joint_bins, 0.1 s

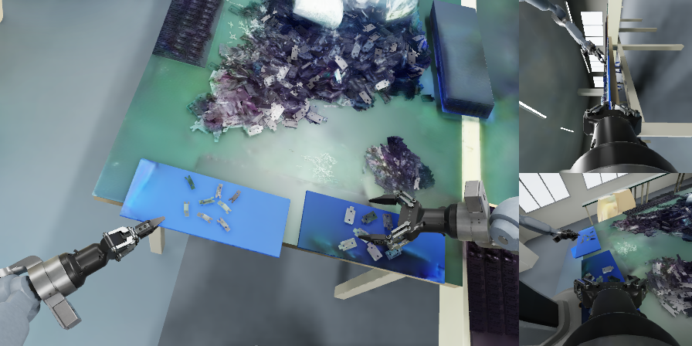R joints -16 21 -57 88 59 0 -34, 404 -216 16, 25 72 -64, 83 -50 -24, 103. L joints 47 -43 25 -51 77 -33 -69, 414 215 4, 50 -87 0, 0 0 -100, 7. Camera 149 198 853, 39 -21 -90, -8 -98 19

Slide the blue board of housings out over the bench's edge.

127 127 127 131 128 128 130 255 127 129 131 128 126 129 128 0
